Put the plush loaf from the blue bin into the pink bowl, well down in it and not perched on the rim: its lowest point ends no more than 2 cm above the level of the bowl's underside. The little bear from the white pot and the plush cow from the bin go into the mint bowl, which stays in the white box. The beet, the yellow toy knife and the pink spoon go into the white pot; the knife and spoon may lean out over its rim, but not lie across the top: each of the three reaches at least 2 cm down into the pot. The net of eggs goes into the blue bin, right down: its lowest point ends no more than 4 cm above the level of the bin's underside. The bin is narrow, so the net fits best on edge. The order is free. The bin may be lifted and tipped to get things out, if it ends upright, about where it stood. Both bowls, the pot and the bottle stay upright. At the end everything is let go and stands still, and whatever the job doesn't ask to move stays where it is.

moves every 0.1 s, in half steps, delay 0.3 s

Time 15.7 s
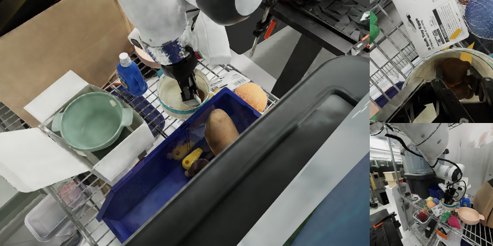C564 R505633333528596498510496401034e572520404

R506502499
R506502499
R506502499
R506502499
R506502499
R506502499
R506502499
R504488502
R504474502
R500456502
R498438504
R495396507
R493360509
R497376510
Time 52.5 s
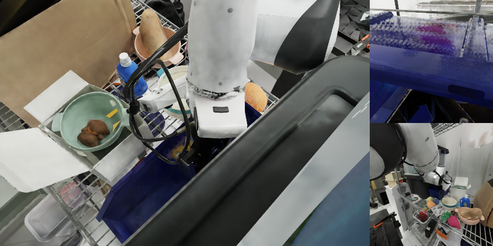C564 R508628283496592460568532566048e573530402

R500500504502500500460
hold
hold
hold
hold
hold
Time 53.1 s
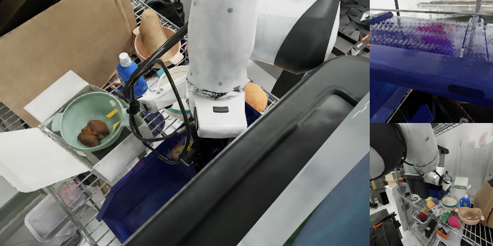C564 R508628283496592460568532566047e573530402

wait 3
R495468507
R489436511
R484408518
R486392523
R492386525
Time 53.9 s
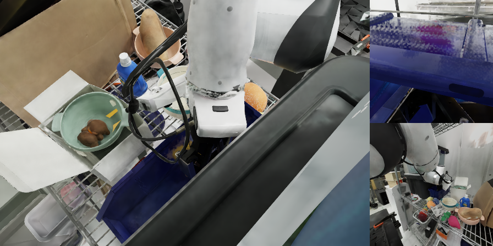C564 R507626283496592461568532567047e573528402

R498388524497502492490
R502392524495502492490
R504394522495502490490
R483404530494510499490
R459414538493516507490
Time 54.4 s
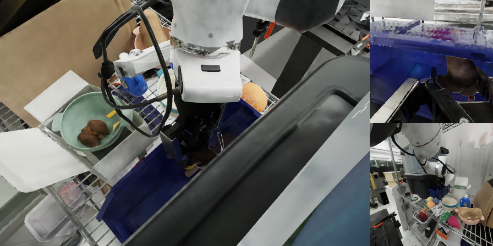C564 R501607287493592462566533567047e572518406

R444438542491522513490
R432458541490526519490
R433478535490526521490
R430490527490524521490
R426496521490524521490
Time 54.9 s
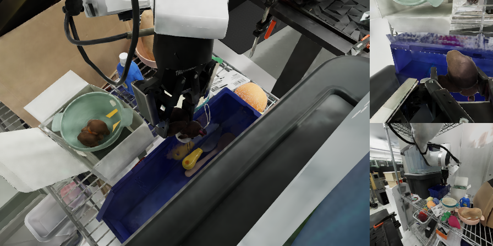C564 R492591294485591462569537562047e571508411

R419496518490524523490
R415498512490526523490
R408496509490526525490
R408496503490524525490
R417514494490520521490
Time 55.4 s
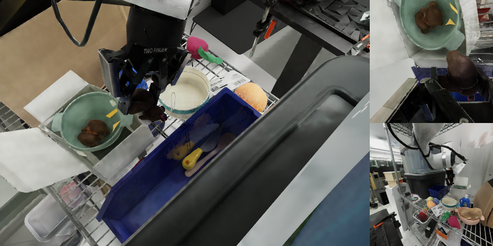C564 R475590303465586464572549549047e571507412

R430532485487514515490
R442546477487510511490
R456546476487508509490
R465546475489506507490
R473542474488504505490
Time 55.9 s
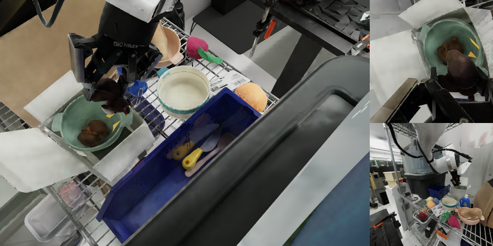C564 R462591307451582469571558540047e572511408

R477538474490502503490
R480534476490502503490
R482534478490500503490
R484534481492500503490
R484534483492498503490
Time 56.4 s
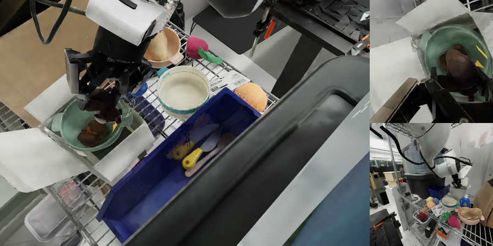C564 R459596306449580469571560538047e572518406

R484534483494498503490
R487528485494498503490
R489524485494498501490
R493520487494498501490
R493518489494498501490
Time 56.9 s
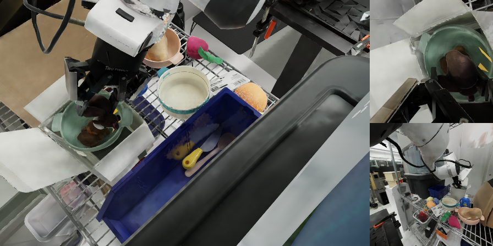C564 R457599304448580468571560537047e572523404

R495518490494498501490
R497518490494498501490
R497516490494498499490
R497510490494498501490
R499502492
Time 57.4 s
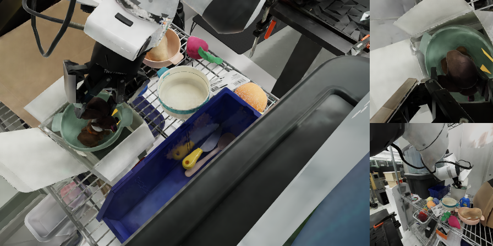C564 R456600304448579468570561537047e572526403

R499498494
R502496496
R502496498
hold
hold
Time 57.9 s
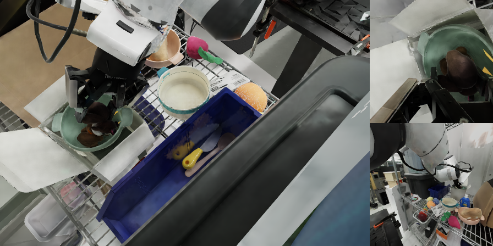C564 R455602303448578466570562536047e572529402

R502500502500500498517
R502500502500500498517
R502500502502500498517
R502500502502500500511
hold
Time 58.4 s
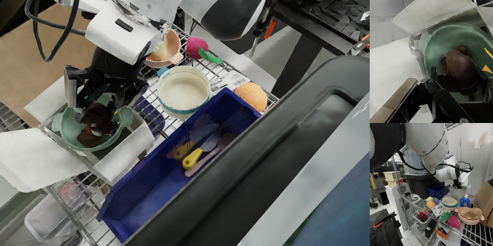C564 R456602303448578465570562535050e572529402

R502502504
R502502504
R502502504
R502502504
R502502504
R502502504
R502502504
R507474507
R513444511
R530414519
R543392528
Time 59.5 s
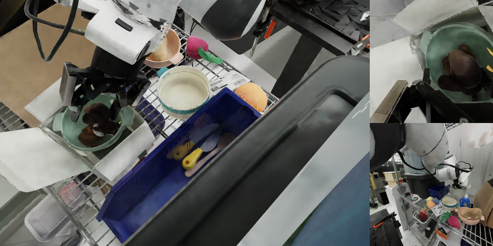C564 R456602302448578465570562535064e572528403

R574386541
R603388552
R591424550
R567460546
R540486538
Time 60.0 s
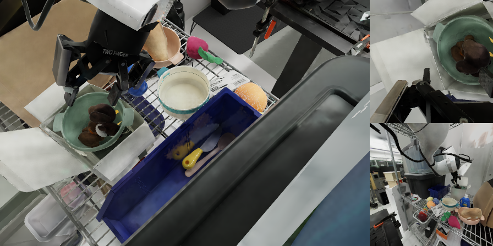C564 R460587303448578465569563536064e572513407

R520496524
R511496513
R504492504494502503500
R502488502
R498488500
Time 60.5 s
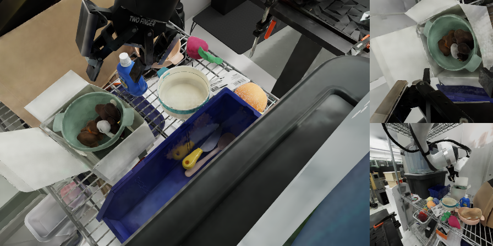C564 R470581309449580467570560537064e575497413

R498490498
R498494498
hold
hold
hold
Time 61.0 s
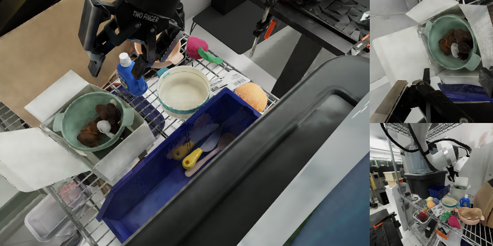C564 R470579309448578466570562536064e575495414

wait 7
R498504500e500504498
R498510504504500498500e500504496
R501520512508500495500e501502492
R506532518513500491500e505500487
R513544527519500484500e508498481
R521552534524500480500e512496477
R528554540526498477500e515492472
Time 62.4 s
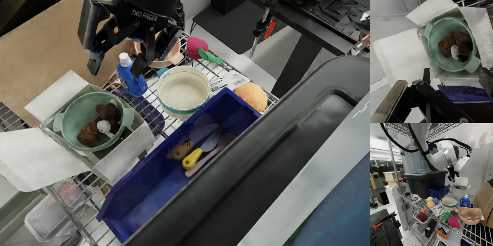C564 R470580311448579467570561536064e576495414

R536554545528498473500e519488470
R545550550529496469500e523484470
R555546553529494465500e525480469
R567540552527490463500e527478469
R577534547522488460500e529476469
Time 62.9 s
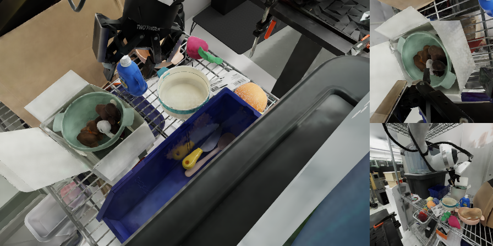C564 R473592318458588478578547541064e577495410

R590528540518486456500e531476471
R599520531512482455500e531474471
R608510518506480453500e534474473
R613500507497478452500e534472475
R616490495492476455500e534472477
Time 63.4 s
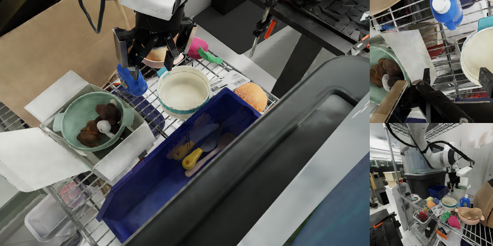C564 R483601327480597489585523548064e581493405

R615480483486476455500e534472479
R614470473480474458500e532472481
R611462463476474462500e533472483
R604456456471474467500e531472485
R598452452469476469500e529474487
